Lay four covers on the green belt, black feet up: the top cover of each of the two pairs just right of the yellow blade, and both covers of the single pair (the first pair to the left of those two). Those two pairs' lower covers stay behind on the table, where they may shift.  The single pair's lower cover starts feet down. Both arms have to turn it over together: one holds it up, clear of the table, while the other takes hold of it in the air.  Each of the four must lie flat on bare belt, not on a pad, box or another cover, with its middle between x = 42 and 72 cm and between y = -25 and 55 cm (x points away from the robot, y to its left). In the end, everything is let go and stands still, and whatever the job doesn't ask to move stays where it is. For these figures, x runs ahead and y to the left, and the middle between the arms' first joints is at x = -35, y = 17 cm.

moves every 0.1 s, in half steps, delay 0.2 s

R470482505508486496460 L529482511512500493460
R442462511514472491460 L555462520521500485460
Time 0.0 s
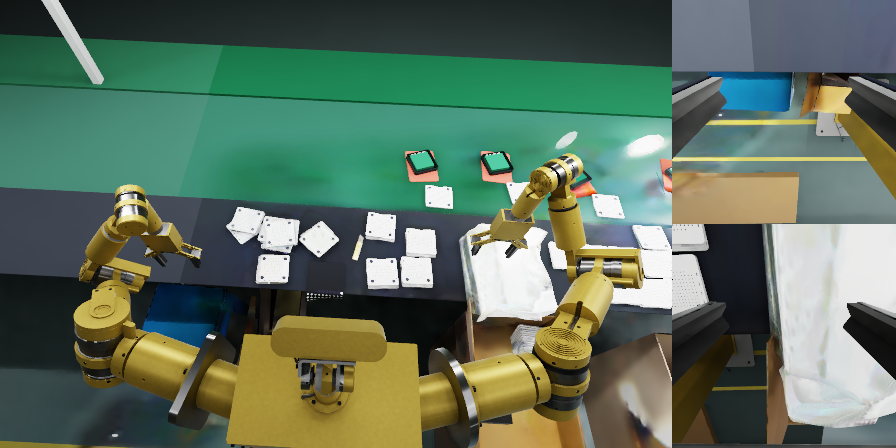C560 R622784386501600498600499493091e656730351 L382793377501600499600499497092e344747354

R427452517516466493460 L565454525527502483460e484470507
R425452517518468493464e459454534 L563454529521500483460e529496523
R454470512512482495480e489456517 L527472519510500494460
R490486506504494498492 L518492503502502496468
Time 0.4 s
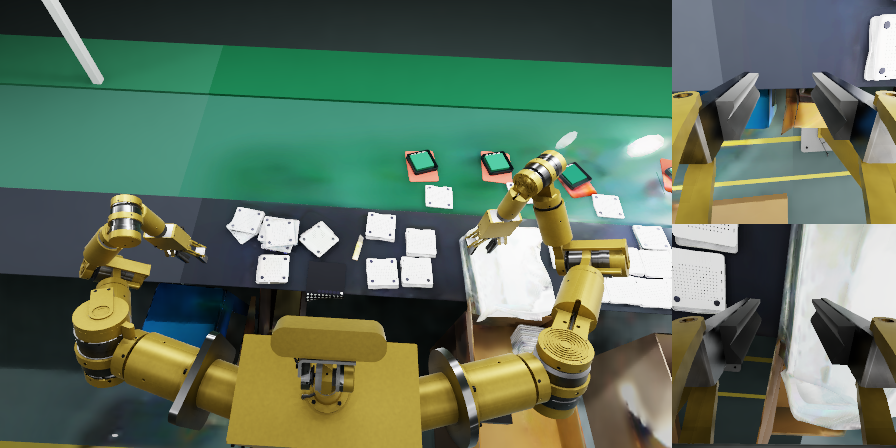C560 R611777388506600507599494511038e649728356 L393786381511598513599490495039e345745355

R502498502 L498498500500498498488
R502498500 L496500500
L496500498
L496500498
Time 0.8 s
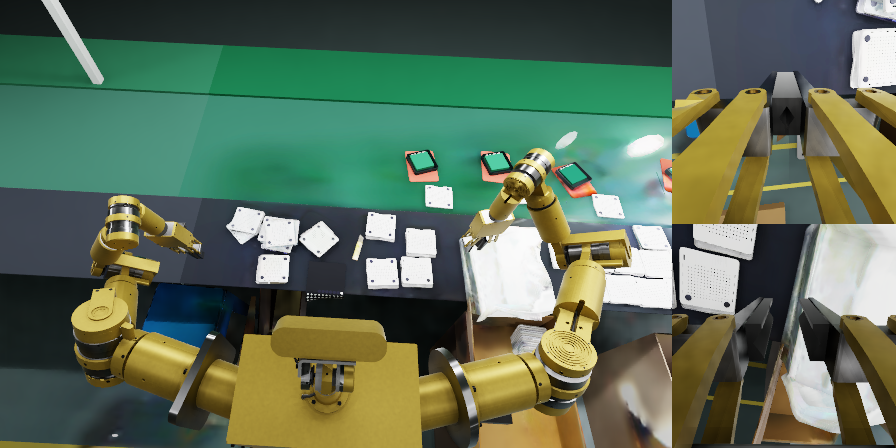C560 R607774388507599511598492517023e647723358 L397784383514598516599487494000e350747358

hold
hold
hold
L512502505e508500504
